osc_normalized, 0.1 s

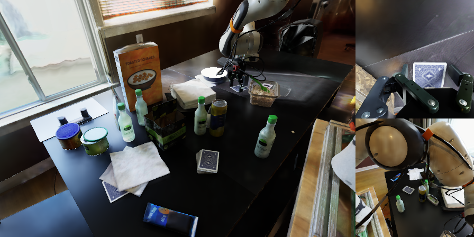R 505 -453 8, -1 1 -100, 86 -50 -1, 77. Camera 202 507 517, 48 -64 -59, -81 -58 -4

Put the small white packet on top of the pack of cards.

[0.000, 0.000, 0.000, 0.000, 0.000, 0.000, -0.82]
